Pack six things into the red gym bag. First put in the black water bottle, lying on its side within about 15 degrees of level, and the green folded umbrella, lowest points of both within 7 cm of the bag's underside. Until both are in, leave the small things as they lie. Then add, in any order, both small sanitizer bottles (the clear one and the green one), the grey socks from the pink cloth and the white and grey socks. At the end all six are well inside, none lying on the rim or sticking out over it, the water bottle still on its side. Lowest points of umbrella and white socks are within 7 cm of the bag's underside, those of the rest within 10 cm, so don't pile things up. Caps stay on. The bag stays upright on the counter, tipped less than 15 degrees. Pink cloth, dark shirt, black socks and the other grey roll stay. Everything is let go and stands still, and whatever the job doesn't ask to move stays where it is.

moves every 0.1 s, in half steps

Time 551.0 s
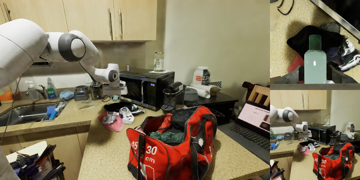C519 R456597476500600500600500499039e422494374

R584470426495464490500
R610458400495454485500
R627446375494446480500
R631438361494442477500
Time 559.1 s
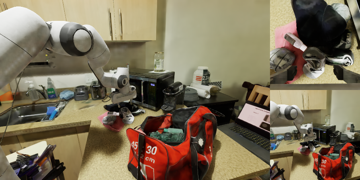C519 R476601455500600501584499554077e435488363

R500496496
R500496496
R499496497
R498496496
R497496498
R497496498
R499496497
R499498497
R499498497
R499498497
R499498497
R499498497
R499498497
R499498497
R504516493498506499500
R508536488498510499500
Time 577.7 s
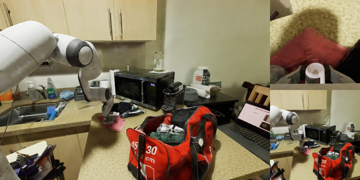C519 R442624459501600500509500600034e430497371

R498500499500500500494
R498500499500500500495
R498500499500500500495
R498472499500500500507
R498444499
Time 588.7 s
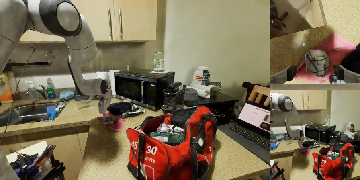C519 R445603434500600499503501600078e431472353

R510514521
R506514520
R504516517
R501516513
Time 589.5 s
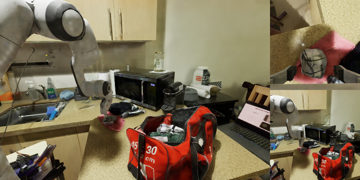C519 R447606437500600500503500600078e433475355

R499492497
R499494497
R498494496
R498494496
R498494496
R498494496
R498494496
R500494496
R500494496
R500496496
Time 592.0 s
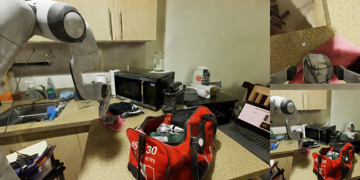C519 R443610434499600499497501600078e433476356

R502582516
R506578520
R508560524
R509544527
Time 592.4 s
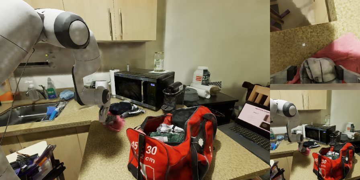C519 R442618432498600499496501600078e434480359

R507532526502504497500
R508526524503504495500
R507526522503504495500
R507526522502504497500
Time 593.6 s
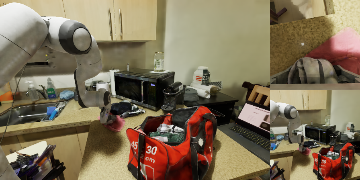C519 R443623436500600500497500600068e434485362

R499496494500500500495
R499496494500500500495
R498496496500500500495
R498496496500500500495
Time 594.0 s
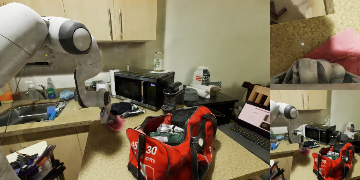C519 R443623436500600500497500600064e434485362

R498496496500500500508
R498496496
R499498494
R503470492
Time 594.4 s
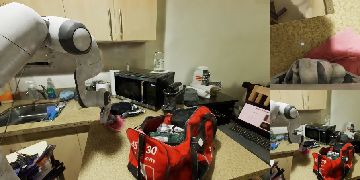C519 R443623436500600501498499600064e434485362

R507442490
R511406486
R514376483
R512370482
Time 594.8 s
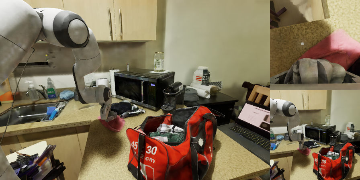C519 R445615436501600502498498600063e434480359

R510376480
R502414482497496505500
R495450485497496505500
R490478489496496507500
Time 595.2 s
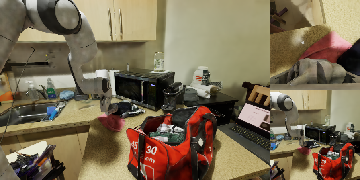C519 R448600435503600502498498600063e432470351

R489492491496498507500
R492494495497498508500
R492492497497498508500
R496490500498498506500
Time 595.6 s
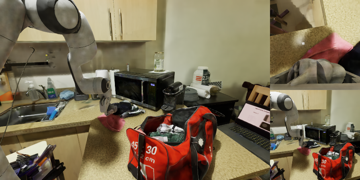C519 R446601434501600500498500600063e431470351

R499490502
R502492501
R502494501
hold
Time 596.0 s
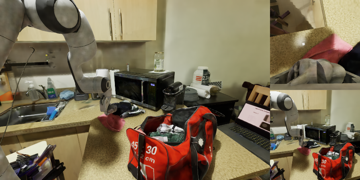C519 R446600434500600500497500600063e432470350

hold
hold
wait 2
R524490485500504500500
R550480468498506499500
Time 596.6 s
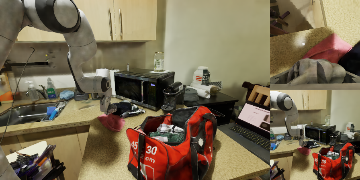C519 R447599433500600500498500600063e432469350

R584464445498512499500
R608452425496514500500
R625442410496518500500
R631438401496520500500
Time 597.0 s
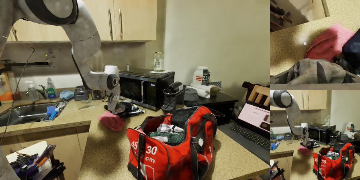C519 R465593423499600498506502600063e434465342

R633438398496520500500
R630442399497520501500
R632450400498518499500
R634456401497518498500
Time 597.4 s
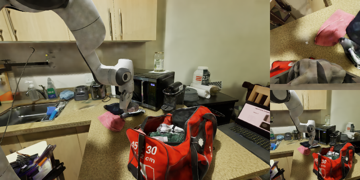C519 R486584407499600496516504599063e435461332

R639466404496518500500
R645470406496518500500
R651480410496518500500
R656490410497516498500
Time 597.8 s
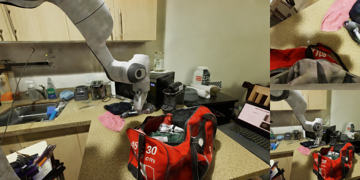C519 R504579393499600494524506597063e437460326

R650524423498514499500
R644558436499512502500
R626596456499508502500
R614622471
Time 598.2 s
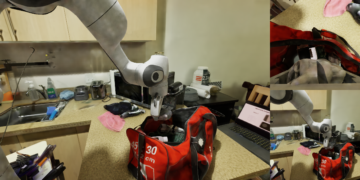C519 R524579379499600493531507595063e444464323

R601632484
R594632492
R583616494
R575598494497498493500
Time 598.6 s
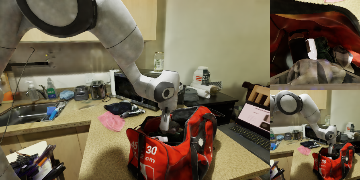C519 R534596376495600494532507594063e456476325

R565578495497498493500
R560564496497498493500
R547546497497496491500
R537534498497496491500
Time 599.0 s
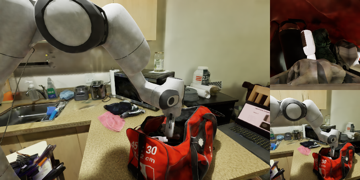C519 R539604375494600495533507594063e461484326

R530526498495496492500
R527522499495496492500
R525522497495496492500
R524522496495496492500
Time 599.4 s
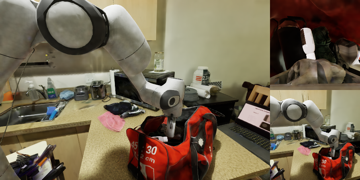C519 R540604375496600494532507595063e461485326

R520522499497498493515
R514518500499500494515
R509510501499502497509
R503504502
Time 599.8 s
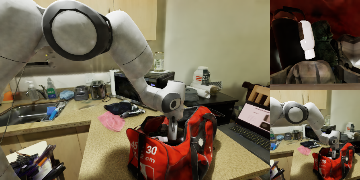C519 R543608375498600494530507595078e463487327

hold
R498494503
R496496502
R496496500
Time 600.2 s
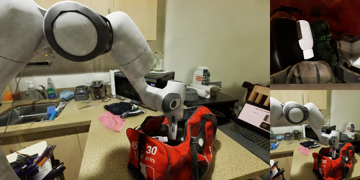C519 R543607375498600493531507595078e463488327

R497496498
R498496496
R498496496
R497496498
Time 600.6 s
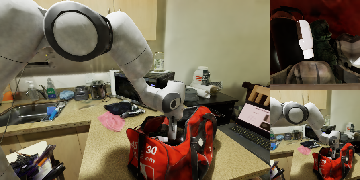C519 R543608375498600493532507595078e463488327

R497496498
R497496498
R497496498
R497496498
R497496498
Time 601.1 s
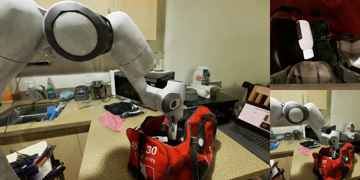C519 R543607375498600493532507595078e463488327

R497496498
R497498498
R495498497
R495500497
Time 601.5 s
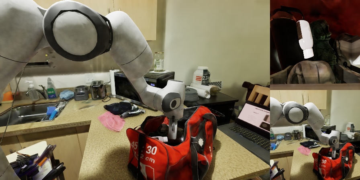C519 R543607375498600493532507595078e463488327

R495500497
R495500497
R497500498
hold
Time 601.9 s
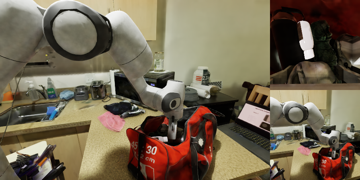C519 R543607375498600493532507595078e463487327

hold
hold
hold
hold
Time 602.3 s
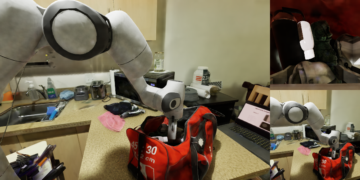C519 R543607375498600493532507595078e462487327

hold
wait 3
R501470503
R500442504
R488406511496504495500
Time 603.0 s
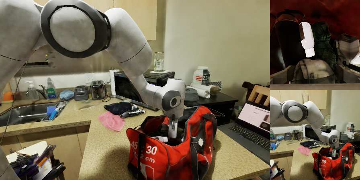C519 R543603375499600492532508594078e461485327

R473382520495506492500
R463356521494506494500
R458342518496504495500
R450334508
